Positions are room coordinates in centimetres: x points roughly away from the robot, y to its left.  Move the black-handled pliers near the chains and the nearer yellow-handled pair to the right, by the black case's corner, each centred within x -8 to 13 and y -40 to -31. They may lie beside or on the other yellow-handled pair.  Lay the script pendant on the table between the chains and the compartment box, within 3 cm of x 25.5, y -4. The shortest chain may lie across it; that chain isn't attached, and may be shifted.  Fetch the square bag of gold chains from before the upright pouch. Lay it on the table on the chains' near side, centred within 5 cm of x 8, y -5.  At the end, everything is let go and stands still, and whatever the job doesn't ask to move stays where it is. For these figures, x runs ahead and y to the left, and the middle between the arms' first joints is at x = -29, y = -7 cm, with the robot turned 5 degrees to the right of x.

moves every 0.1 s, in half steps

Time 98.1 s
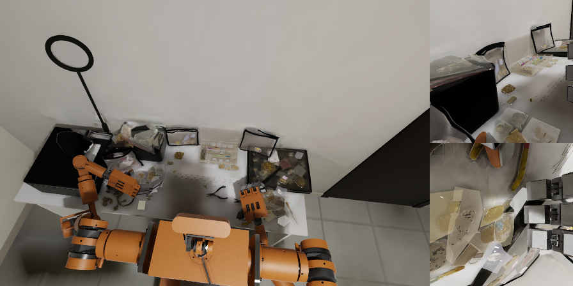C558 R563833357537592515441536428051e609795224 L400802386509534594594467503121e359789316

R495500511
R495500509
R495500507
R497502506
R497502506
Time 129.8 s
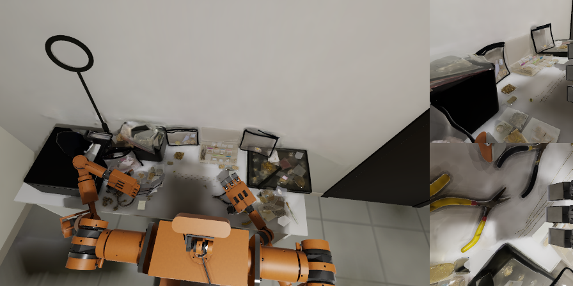C558 R536830358516599500467506406087e604800236 L400802386509534594594467503121e359789316

hold
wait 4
R500502500
R498504500
R498504500
R498504502
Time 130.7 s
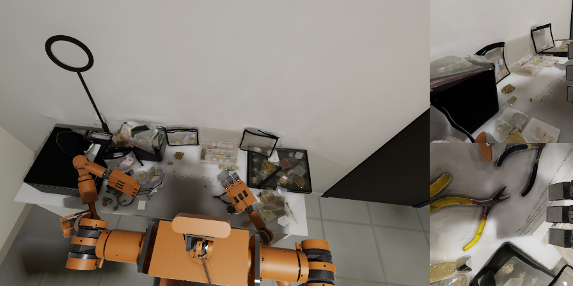C558 R536830359516599500466506406087e602800235 L400802386509534594594467503121e359789316

R498504502
R498504500
R498504502
R498504502
R500504500
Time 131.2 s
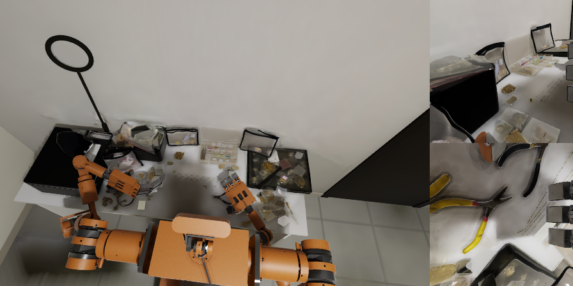C558 R535831359516599500466506406087e602800235 L400802386509534594594467503121e359789316

R500504498
R500504500
R500506500
R500506500
R500504500
